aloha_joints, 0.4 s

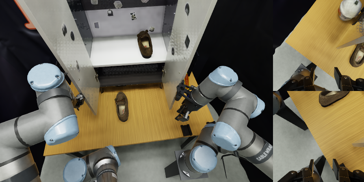R joints -43 -40 -125 -93 102 -13, 195 -213 314, -1 30 -95, 87 -46 -15, 43. L joints -71 -44 -107 -106 97 -19, 212 277 417, 17 19 -97, 62 -78 -4, 44. Camera -83 9 987, 55 -3 -84, -9 -100 -2
[-1.244, -0.760, -1.875, -1.855, 1.699, -0.332, 0.50, -0.752, -0.693, -2.175, -1.630, 1.785, -0.227, 0.49]

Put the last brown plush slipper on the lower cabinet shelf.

[-0.695, -0.946, -1.929, -1.980, 1.416, 0.498, 0.50, -0.386, -1.069, -2.188, -1.393, 1.584, 0.540, 0.50]
